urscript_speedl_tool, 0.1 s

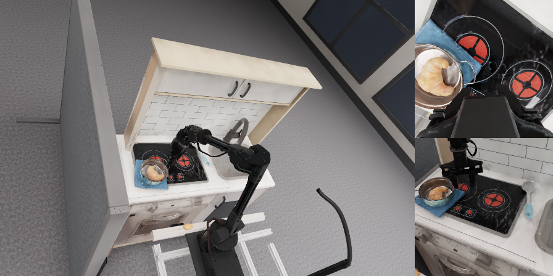R 226 780 628, -1 100 1, 62 0 79, 29. Camera 847, 31 67 67, 91 -42 0

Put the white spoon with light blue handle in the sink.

speedl(in_tool([-0.015, 0.134, 0.005, 0.01, 0.03, 0.23]), a=5)
rq_move(107)
